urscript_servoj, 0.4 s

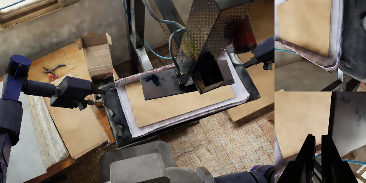R joints 18 15 28 -100 -49 -104 39, 394 -477 526, -2 57 -82, -2 82 57, 5. L joints -87 105 93 -110 114 80 -154, 401 98 478, -9 -75 -65, -8 66 -75, 82. Camera 122 -1 1273, 32 -7 -94, -21 -98 0
servoj([0.3087, 0.2570, 0.4836, -1.7376, -0.8633, -1.8184, 0.6851]) # right
rq_move(240) # right
servoj([-1.5114, 1.8280, 1.6176, -1.9113, 1.9967, 1.3883, -2.6925]) # left
rq_move(1) # left

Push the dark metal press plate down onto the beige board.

servoj([0.3278, 0.3454, 0.4756, -1.8344, -0.8595, -1.7076, 0.8228]) # right
rq_move(239) # right
rq_move(0) # left
